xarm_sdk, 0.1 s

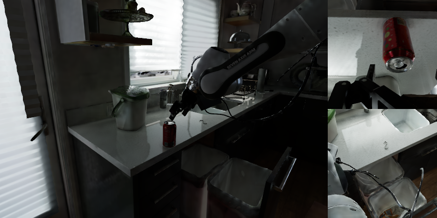R 628 105 160, 51 9 -86, -16 99 0, 85. Camera 42 646 427, 75 -60 -28, -62 -79 1
arm.set_servo_cartesian([627.9, 104.6, 159.7, 179.7, 31.0, -170.8])
arm.set_gripper_position(850)

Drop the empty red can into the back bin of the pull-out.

arm.set_servo_cartesian([645.4, 104.0, 159.9, 180.3, 31.7, -170.7])
